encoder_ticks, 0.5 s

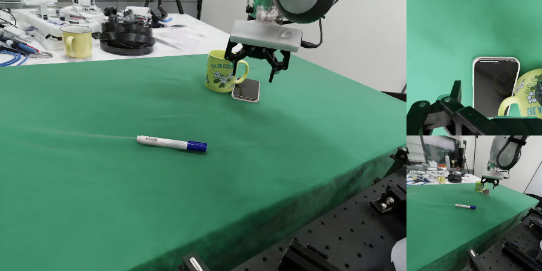R joints -12 20 -6 -138 -41 170 68, 522 -150 72, 20 -22 -96, 71 70 -1, 84. Camera 38 359 315, 67 -52 -53, -55 -83 12
1909,2273,1981,478,1578,3984,2821,84

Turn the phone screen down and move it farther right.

1949,2413,1923,557,1549,4062,2862,84
